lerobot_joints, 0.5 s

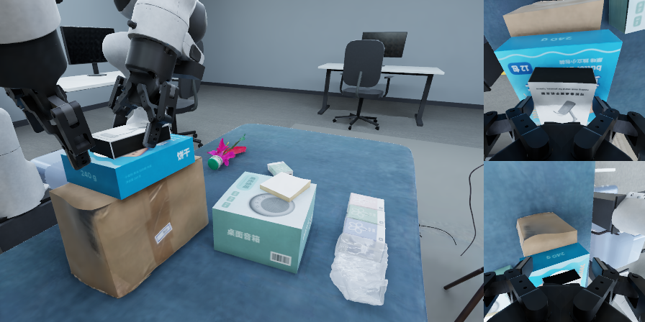R joints 27 -10 -42 -132 6 102 39, 387 -315 245, -32 29 -90, -92 12 36, 85. L joints -17 8 -27 -126 -31 143 -145, 394 -203 219, -8 -43 -90, 98 -18 0, 85. Camera 751 -520 373, -40 82 -41, 90 44 1
{"right_j1.pos": 27.1, "right_j2.pos": -9.7, "right_j3.pos": -41.9, "right_j4.pos": -131.6, "right_j5.pos": 6.0, "right_j6.pos": 102.0, "right_j7.pos": 39.5, "right_grip.pos": 100, "left_j1.pos": -17.4, "left_j2.pos": 7.5, "left_j3.pos": -27.1, "left_j4.pos": -125.8, "left_j5.pos": -30.8, "left_j6.pos": 143.3, "left_j7.pos": -145.2, "left_grip.pos": 100}

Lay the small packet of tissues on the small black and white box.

{"right_j1.pos": 27.1, "right_j2.pos": -9.7, "right_j3.pos": -41.9, "right_j4.pos": -131.6, "right_j5.pos": 6.0, "right_j6.pos": 102.0, "right_j7.pos": 39.5, "right_grip.pos": 100, "left_j1.pos": -15.6, "left_j2.pos": 0.9, "left_j3.pos": -25.5, "left_j4.pos": -125.8, "left_j5.pos": -32.1, "left_j6.pos": 136.6, "left_j7.pos": -145.8, "left_grip.pos": 100}
